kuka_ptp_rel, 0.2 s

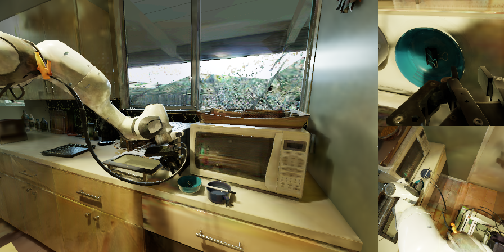R joints -23 12 6 -119 -15 145 -15, 609 -206 79, 20 -19 -96, -12 97 -22, 32. Camera 33 -602 431, 86 49 -17, 49 -87 0

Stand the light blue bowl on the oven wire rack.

PTP_REL {A1 0.06, A2 2.14, A3 -0.35, A4 0.46, A5 -0.80, A6 1.68, A7 0.57}
